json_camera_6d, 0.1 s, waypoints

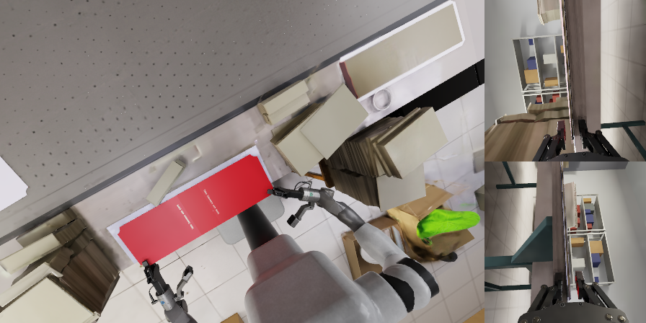R 106 117 877, -97 -15 -22, 19 17 -97, 18. L -363 378 830, -37 -90 -23, -19 -16 97, 19. Camera 810, 19 16 -97
{"right": {"position": [0.106, 0.117, 0.877], "rotation": [-0.180, 0.974, 0.135, 0.190, 0.169, -0.967], "gripper": 0.018}, "left": {"position": [-0.363, 0.378, 0.830], "rotation": [0.909, -0.401, 0.113, -0.192, -0.164, 0.968], "gripper": 0.019}}

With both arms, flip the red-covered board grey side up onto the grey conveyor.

{"right": {"position": [0.104, 0.118, 0.876], "rotation": [-0.185, 0.974, 0.132, 0.196, 0.168, -0.966], "gripper": 0.018}, "left": {"position": [-0.364, 0.376, 0.829], "rotation": [0.909, -0.401, 0.113, -0.191, -0.161, 0.968], "gripper": 0.018}}
